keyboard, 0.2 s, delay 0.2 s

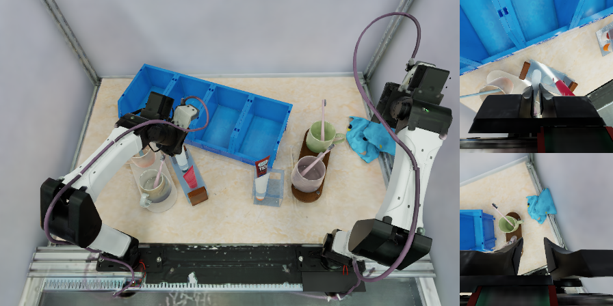R 407 654 468, 28 69 67, 93 0 -38, 49. L -184 815 473, 32 86 38, 77 -1 -64, 9. Camera 964, -2 87 49, 100 3 0

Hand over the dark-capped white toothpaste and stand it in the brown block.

R> x1 L> z14
